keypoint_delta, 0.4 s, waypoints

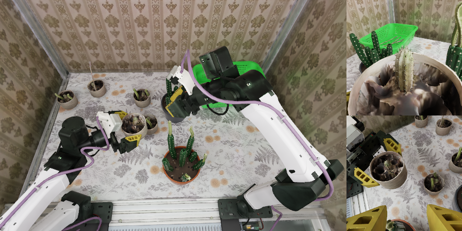R 4 479 347, -77 61 17, 33 17 93, 38. L -129 587 325, 85 17 50, 50 1 -86, 83. Camera 840, 1 84 54, 100 -2 0

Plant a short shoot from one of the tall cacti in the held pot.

R492504483500498477496505486 L500500500495500510505500491
